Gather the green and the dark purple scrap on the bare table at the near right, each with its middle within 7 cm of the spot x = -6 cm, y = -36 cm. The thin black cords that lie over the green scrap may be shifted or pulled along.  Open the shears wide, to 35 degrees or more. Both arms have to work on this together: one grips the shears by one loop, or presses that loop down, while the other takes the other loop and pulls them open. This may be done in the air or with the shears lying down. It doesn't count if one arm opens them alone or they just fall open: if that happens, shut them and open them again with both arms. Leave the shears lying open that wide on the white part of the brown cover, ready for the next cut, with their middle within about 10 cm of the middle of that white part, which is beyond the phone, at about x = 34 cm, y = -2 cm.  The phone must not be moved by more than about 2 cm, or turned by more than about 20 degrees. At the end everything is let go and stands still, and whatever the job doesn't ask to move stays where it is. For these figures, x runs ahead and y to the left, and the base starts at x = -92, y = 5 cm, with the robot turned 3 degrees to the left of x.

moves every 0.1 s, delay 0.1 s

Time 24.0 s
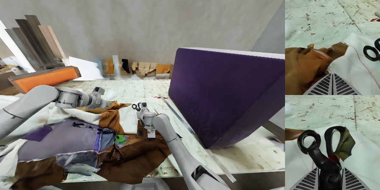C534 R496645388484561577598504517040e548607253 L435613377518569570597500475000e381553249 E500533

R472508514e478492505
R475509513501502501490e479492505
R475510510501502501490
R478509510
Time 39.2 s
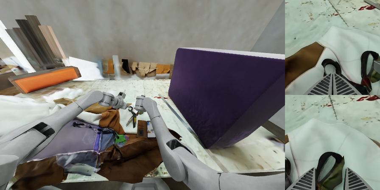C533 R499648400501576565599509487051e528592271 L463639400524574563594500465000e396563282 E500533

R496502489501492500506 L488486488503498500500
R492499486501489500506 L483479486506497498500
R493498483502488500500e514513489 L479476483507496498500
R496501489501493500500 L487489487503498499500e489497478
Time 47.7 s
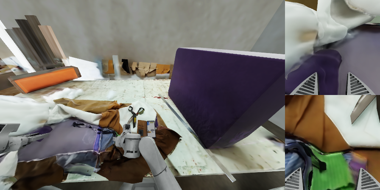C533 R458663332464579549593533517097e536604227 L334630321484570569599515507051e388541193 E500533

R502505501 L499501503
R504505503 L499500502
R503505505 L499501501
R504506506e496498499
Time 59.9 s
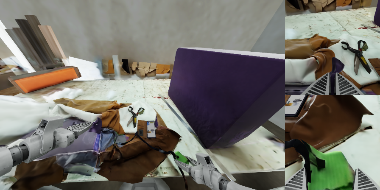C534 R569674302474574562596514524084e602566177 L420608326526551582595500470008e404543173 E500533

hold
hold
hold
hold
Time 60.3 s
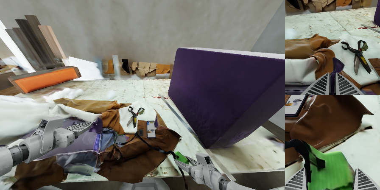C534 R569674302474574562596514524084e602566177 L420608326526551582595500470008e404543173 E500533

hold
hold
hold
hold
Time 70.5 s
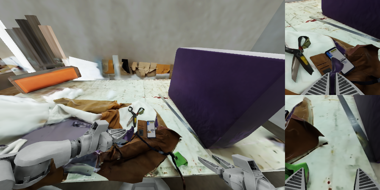C534 R601649297487569571599506512088e594546164 L475620321557556561576494435008e387548198 E500533

R525492494501504499500 L518502499500504500500
R524491494501504499495 L518503499500504501500
R531488495502504499495 L524505498499505500500e491501528
R536487494502505498500 L529504497499506500500
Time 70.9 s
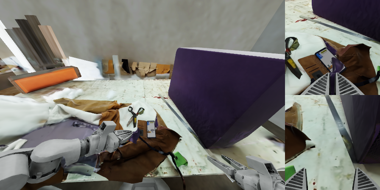C534 R612644296492567574600504507083e592544163 L484622320561556556571493430008e384550206 E500533

R525492495501504499500 L519502499500504500500
R524491495501504499495 L522501499500504501500
R531488495502504498495 L530504497499504500500
R536486494503505498500 L535504497500505501500
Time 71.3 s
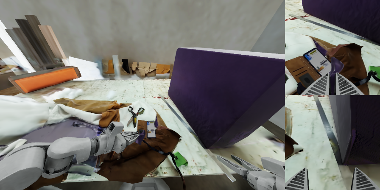C534 R621641295497566575600502502079e591544162 L493624318564557552568491427008e382551216 E500533

R525491496502504499500 L523500500501504501500
R525490497502504499495 L523497503502504501500
R530486497503504498495 L532502497500504500500
R536485496503505498500 L534498502501505501500e508528540
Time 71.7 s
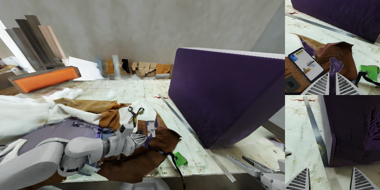C534 R634636293503563577600500496073e590544162 L506628314567559546563488424008e381554233 E500533

R525489498502504499500 L521492509503503501500e508530520
R510495500 L524491510503503500500
R502498500 L532500499500504500500
R502499500 L535497503502504500500
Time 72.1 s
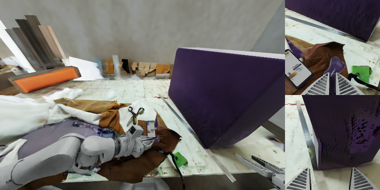C534 R642632292507562579600498492071e590545162 L516630313568560542560488421008e384564243 E500533

L523495506
L523497505501502500500
L530504499499503500500
L537502498499504500500
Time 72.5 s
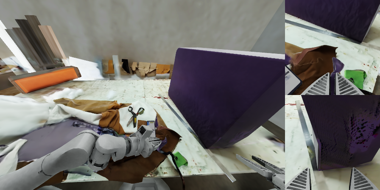C534 R642632292507561579600499492071e590545162 L527630312570560539556488418008e392578250 E500533

L524499503
L525498501500503500500
L531504496499504500500e525514524
L536503496499505500500e528513528
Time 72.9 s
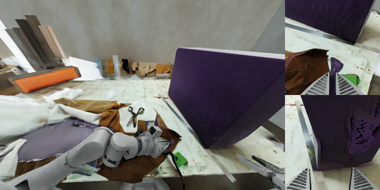C534 R642632293507561579600499492071e590545162 L541633310571561534552486416008e404589259 E500533

L523500502
L524500500500503500500
L530505496499503500500
L535504497499504500500e528504527
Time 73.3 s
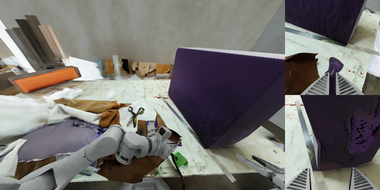C534 R642632293507561579600499492071e590545162 L552634308573562529547484413008e413594267 E500533

L524501499e516497525
L524499504500502500500
L531503499499503500500
L536504495499504500500
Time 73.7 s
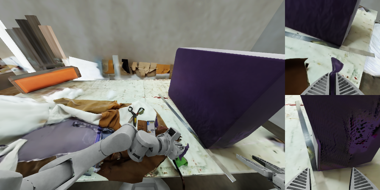C534 R642632293507561579600499492071e590545162 L562636307574562526544483412008e421595274 E500533

L524502498e518496518
L524503498499503500500e517493520
L529505500499504500500
L536506496499505500500
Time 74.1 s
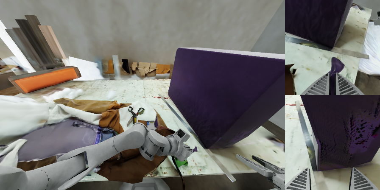C534 R642632293507561579600499492071e590545162 L573639304575563521540482410008e431595281 E500533

L524502499
L516512499
L514526496
L510522496
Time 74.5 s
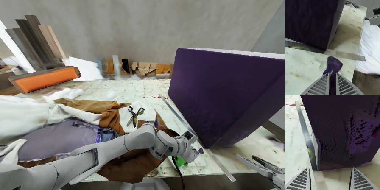C534 R642632293507561579600499492071e590545162 L584644302576563517536481409008e440594285 E500533

L505523497
L503531496
L500526497
L501522498
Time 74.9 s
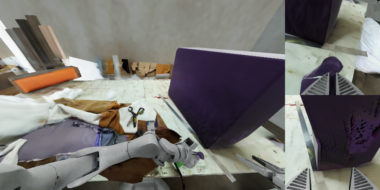C534 R642632292507561579600499492071e590545162 L587654300576563517536481409008e441596283 E500533

L503522497
L501516497
L502512497
L503513496
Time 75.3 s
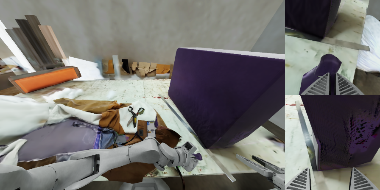C534 R642632292507561579600499492071e590545162 L588661299576563517536481409008e442597282 E500533

L503513496
L501507499
L501506499
L501507498
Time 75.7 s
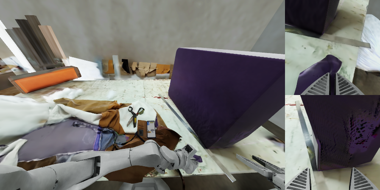C534 R642632292507561579600499492071e590545162 L589665298576563517536481409008e442597281 E500533

L501507498
L502505498
L501505499
L501505498
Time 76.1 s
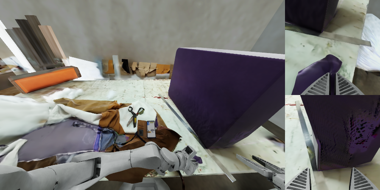C534 R642632292507561579600499492071e590545162 L589668297576563517536481409008e443598280 E500533

L501505499
L500505500
L499503501
L498502502
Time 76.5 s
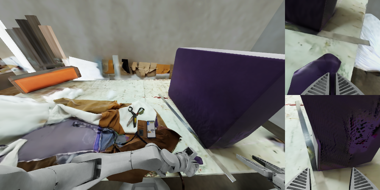C534 R642632292507561579600499492071e590545162 L590669296576563516536480409008e444598280 E500533

L498502502
L498502502
L498502502
L498502502
L499502502
L499502502
L499502501
L499501501
L499501501
L499501501500501500537
L499501501500501500537
L499500501500500500523
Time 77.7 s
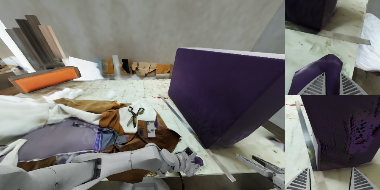C534 R642632292507561579600499492071e590545162 L590669296576563516536480409021e443598280 E500533

hold
hold
hold
hold
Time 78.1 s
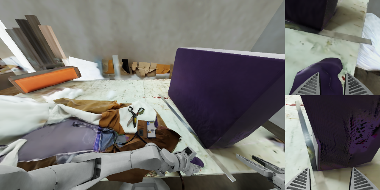C534 R642632293507561579600499492071e590545162 L589670296576563517536481409043e443598280 E500533

L493487498
L486474496
L480471496
L478472496
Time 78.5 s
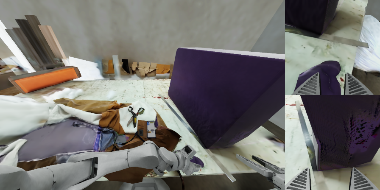C534 R642632293507561579600499492071e590545162 L586662296576562517536481409043e439597280 E500533

L468469503500499501500
L460466508501498501500
L455466511502498501500e464494489
L454468511502498502500e465492488
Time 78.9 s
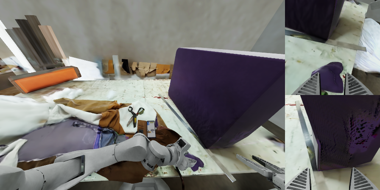C534 R642632293507561579600499492071e590545162 L576650298576562518538481409043e430595280 E500533

L472485501
L490498498
L498502497
L499501498
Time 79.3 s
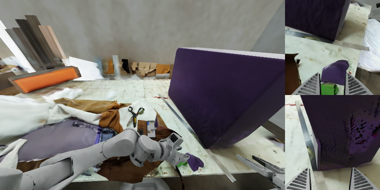C534 R642632293507561579600499492071e590545162 L564642301575563521540483410043e421593277 E500533

hold
hold
hold
hold
hold
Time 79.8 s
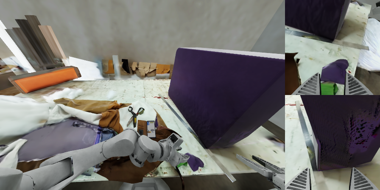C534 R642632293507561579600499492071e590545162 L564642301575563521540483410043e421593277 E500533

hold
hold
hold
hold
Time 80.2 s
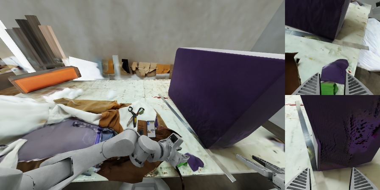C534 R642632293507561579600499492071e590545162 L564642301574563521540483410043e421593277 E500533

hold
hold
hold
hold
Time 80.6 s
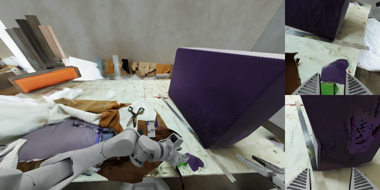C534 R642632293507561579600499492071e590545162 L564642301574563521540483410043e421593277 E500533

hold
hold
hold
hold
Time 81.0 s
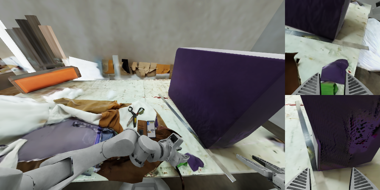C534 R642632293507561579600499492071e590545162 L564642301574563521540483410043e421593277 E500533

done
